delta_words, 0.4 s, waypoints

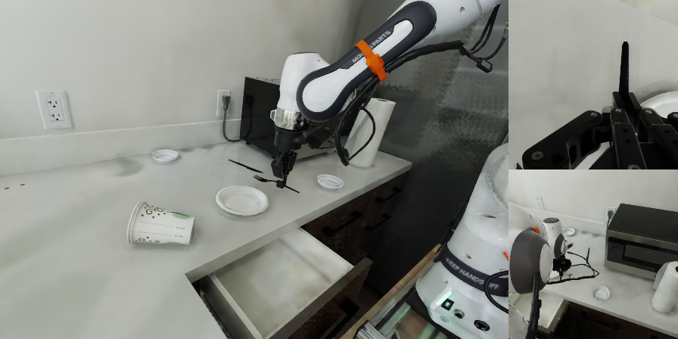R 117 332 636, 1 100 0, -51 0 -86, 10. Camera 396, 5 42 90, 99 -11 0

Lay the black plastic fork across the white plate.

R left 70 down 8 near 32 ccw 2 tipleft 1 close 10
